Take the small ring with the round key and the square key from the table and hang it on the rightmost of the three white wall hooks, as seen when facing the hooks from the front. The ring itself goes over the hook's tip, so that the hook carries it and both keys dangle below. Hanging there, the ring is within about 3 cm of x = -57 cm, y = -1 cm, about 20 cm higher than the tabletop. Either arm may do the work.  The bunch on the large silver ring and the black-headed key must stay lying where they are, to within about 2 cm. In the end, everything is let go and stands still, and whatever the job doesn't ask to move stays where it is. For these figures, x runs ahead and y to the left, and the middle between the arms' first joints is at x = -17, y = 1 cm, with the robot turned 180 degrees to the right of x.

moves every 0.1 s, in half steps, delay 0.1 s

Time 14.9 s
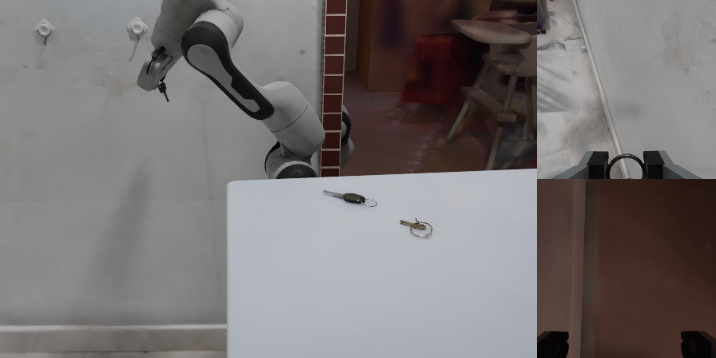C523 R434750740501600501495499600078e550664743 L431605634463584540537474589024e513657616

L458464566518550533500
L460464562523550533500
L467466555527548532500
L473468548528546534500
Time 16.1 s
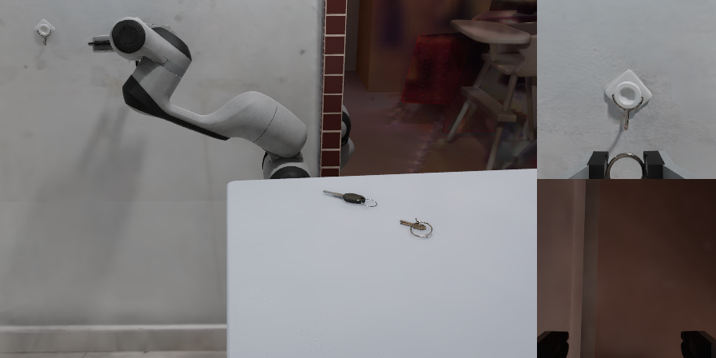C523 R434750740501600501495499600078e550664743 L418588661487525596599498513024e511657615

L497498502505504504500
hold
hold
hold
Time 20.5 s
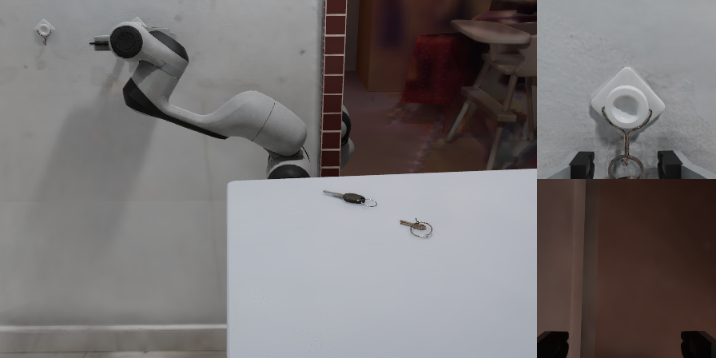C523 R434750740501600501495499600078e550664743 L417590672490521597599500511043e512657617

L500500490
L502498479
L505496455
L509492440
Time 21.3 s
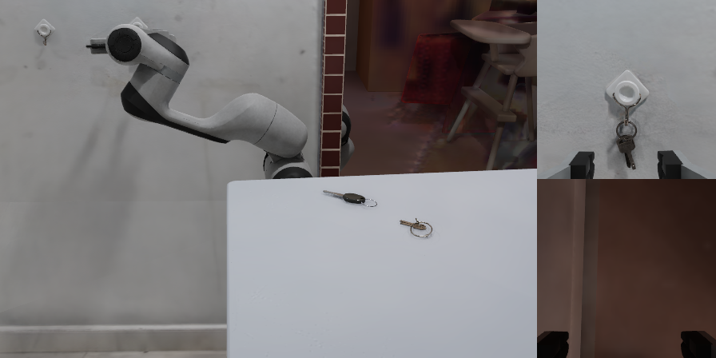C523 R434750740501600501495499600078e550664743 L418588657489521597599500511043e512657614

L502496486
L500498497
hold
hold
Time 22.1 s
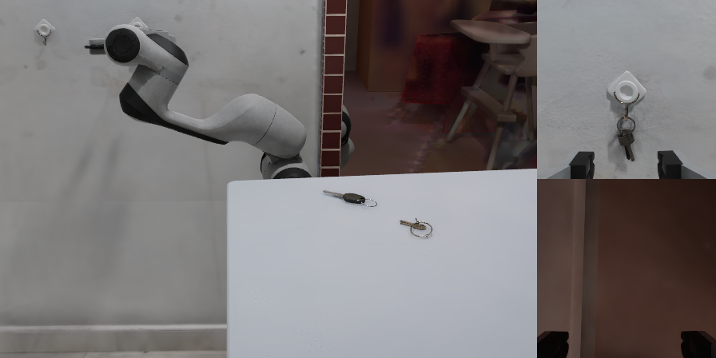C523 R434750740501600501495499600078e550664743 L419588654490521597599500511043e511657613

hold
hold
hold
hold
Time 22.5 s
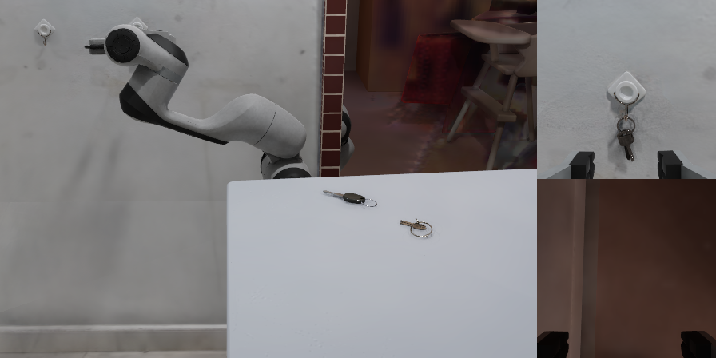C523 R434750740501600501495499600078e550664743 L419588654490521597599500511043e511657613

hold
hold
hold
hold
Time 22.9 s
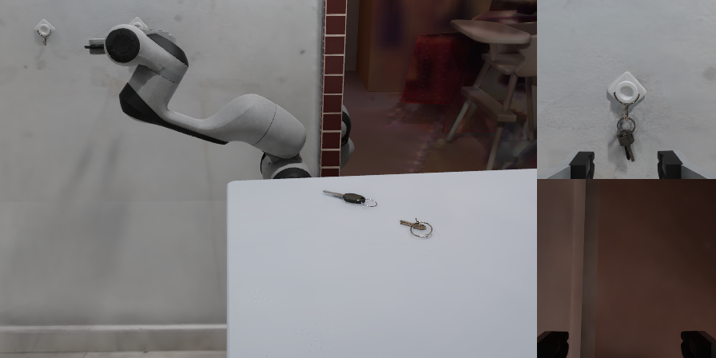C523 R434750740501600501495499600078e550664743 L419588654490521597599500511043e511657613

done
